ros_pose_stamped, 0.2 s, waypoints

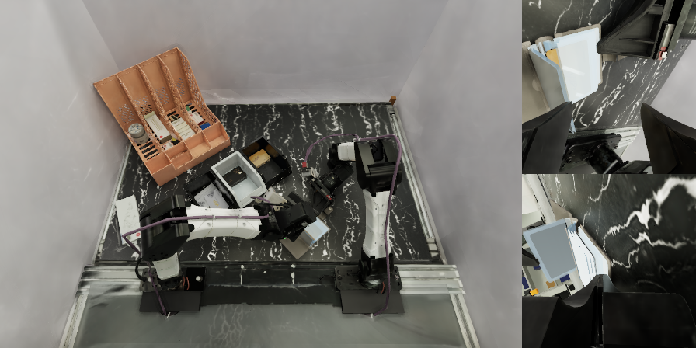R 226 -162 13, -50 71 -51, 31 -40 -86, 0. L 163 -119 100, 56 -37 -74, 50 -56 66, 70. Camera -182 10 962, 51 1 -86, 0 -100 -2
right_pose: {position: {x: 0.2265, y: -0.1622, z: 0.0125}, orientation: {x: -0.824, y: -0.272, z: 0.144, w: 0.475}}
right_gripper: {position: 0.0000}
left_pose: {position: {x: 0.1634, y: -0.1185, z: 0.1001}, orientation: {x: 0.860, y: 0.361, z: 0.201, w: 0.300}}
left_gripper: {position: 0.0700}

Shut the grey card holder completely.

right_pose: {position: {x: 0.2286, y: -0.1633, z: 0.0076}, orientation: {x: -0.825, y: -0.282, z: 0.135, w: 0.471}}
left_pose: {position: {x: 0.1531, y: -0.0988, z: 0.0782}, orientation: {x: 0.882, y: 0.349, z: 0.200, w: 0.246}}
left_gripper: {position: 0.0703}
